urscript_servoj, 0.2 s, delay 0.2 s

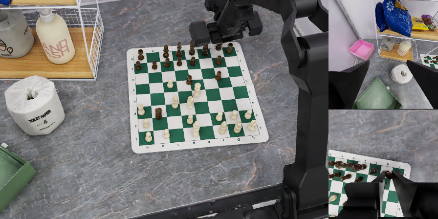R joints 2 123 95 -42 -1 -2, 488 -290 49, 34 2 -94, 6 -100 0, 12. L joints 0 70 74 -44 0 0, 354 306 293, 77 0 -64, 0 -100 0, 86. Camera -125 3 712, 53 -12 -84, -21 -98 1
servoj([0.0269, 2.1466, 1.6496, -0.7279, -0.0102, -0.0324]) # right
rq_move(219) # right
servoj([-0.0003, 1.2172, 1.2922, -0.7670, -0.0010, 0.0020]) # left
rq_move(0) # left

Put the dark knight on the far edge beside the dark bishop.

servoj([0.0290, 2.1498, 1.6084, -0.6804, -0.0078, -0.0333]) # right
rq_move(255) # right
